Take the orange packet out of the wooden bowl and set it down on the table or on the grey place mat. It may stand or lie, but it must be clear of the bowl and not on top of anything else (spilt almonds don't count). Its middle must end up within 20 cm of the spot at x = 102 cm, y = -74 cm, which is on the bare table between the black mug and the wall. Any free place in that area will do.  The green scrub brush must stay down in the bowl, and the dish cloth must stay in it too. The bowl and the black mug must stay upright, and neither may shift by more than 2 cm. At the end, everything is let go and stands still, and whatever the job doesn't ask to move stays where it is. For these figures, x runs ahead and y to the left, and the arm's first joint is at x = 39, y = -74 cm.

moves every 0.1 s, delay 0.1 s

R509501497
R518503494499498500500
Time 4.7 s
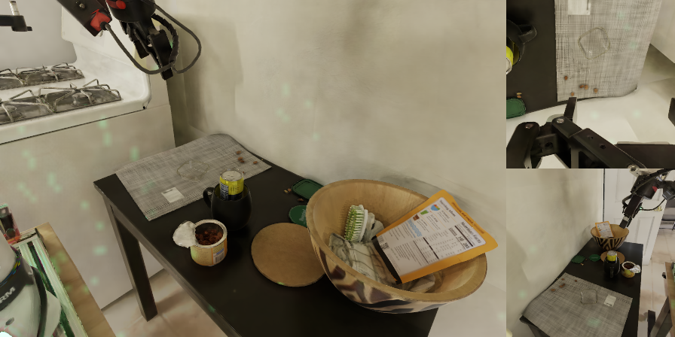C533 R453538401505590544432471567088e384467273

R536506488498496499500
R553508483497494498500
R570509479496491497500
R581511477495488497500
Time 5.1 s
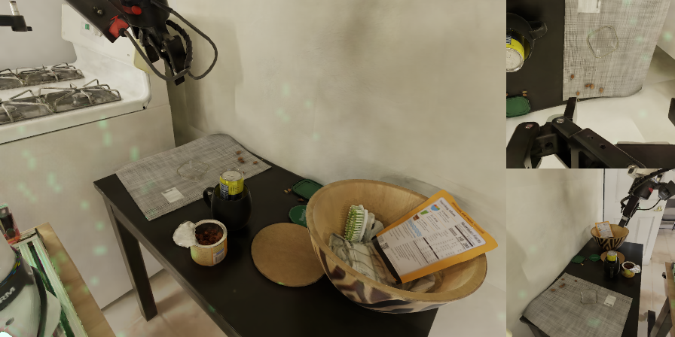C533 R461540397504590544430471565088e387466275

R587512476493486496500
R590514475492485496500
R589515475491483496500
R589515474490482497500
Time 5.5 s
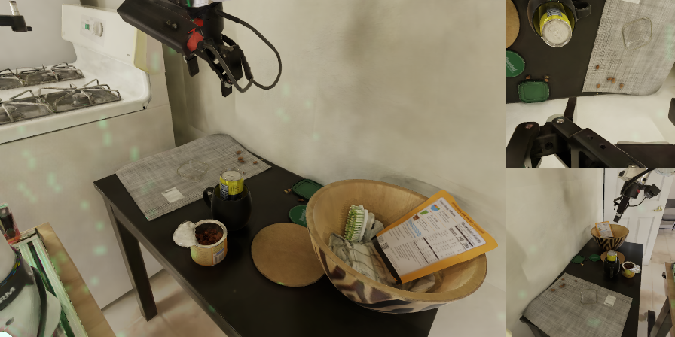C533 R485544389502591541421476557088e397460284

R589515473489481497500
R589515474489480496500
R588515475489479496500
R588516476489479496500
